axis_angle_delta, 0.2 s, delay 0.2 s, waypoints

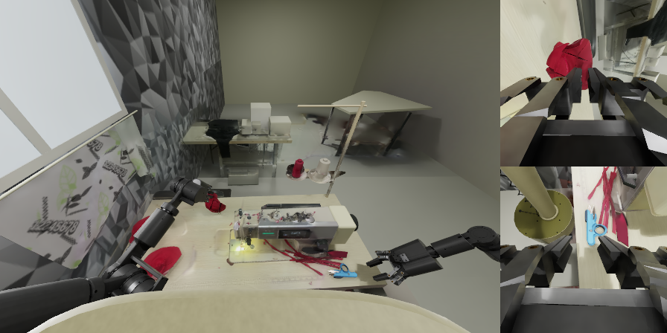R 395 -500 96, 3 57 -82, 100 -5 0, 39. L 743 215 171, 60 -11 -79, 78 -13 61, 8. Base. Camera 112 -1 844, 80 0 -61, 0 -100 0

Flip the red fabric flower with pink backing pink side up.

right position: 0.0 0.0 0.0; rotation: 0.31 -0.07 -0.95 0.8; gripper: 3.8
left position: 0.0 0.0 0.0; rotation: 0.77 0.47 -0.43 1.0; gripper: 0.0
base: 0.0 0.0 0.0
